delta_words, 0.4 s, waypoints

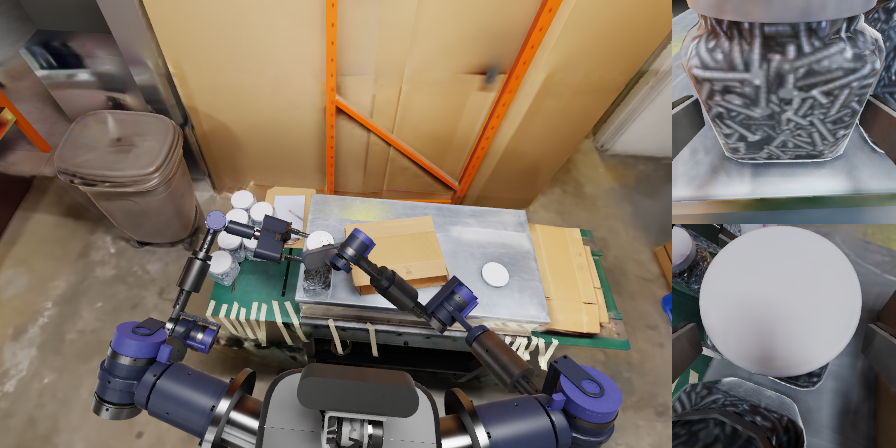R -24 1076 581, -17 81 57, 96 0 28, 90. L -83 1137 617, 93 34 -11, -12 0 -99, 89. Camera 1360, 2 85 53, 100 -2 0

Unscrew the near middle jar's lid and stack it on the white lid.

R left 1 away 6 tipaway 0 L close 41
